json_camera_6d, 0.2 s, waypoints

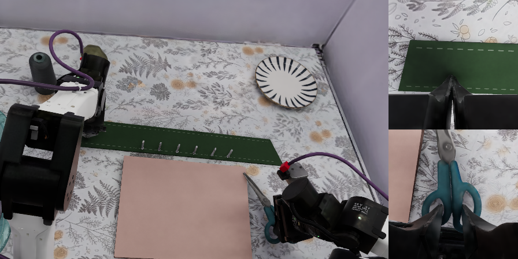R 200 221 890, -28 6 96, 94 -16 29, 27. L -260 5 951, -22 15 96, 97 8 21, 0. Camera 858, 22 -53 -82
{"right": {"position": [0.200, 0.221, 0.890], "rotation": [-0.171, -0.985, 0.009, 0.944, -0.161, 0.288], "gripper": 0.027}, "left": {"position": [-0.260, 0.005, 0.951], "rotation": [0.046, -0.985, 0.167, 0.974, 0.081, 0.213], "gripper": 0.000}}

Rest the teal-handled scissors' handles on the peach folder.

{"right": {"position": [0.126, 0.192, 0.865], "rotation": [0.168, -0.985, -0.049, 0.975, 0.159, 0.154], "gripper": 0.000}, "left": {"position": [-0.262, 0.008, 0.959], "rotation": [0.051, -0.986, 0.158, 0.974, 0.084, 0.210], "gripper": 0.000}}
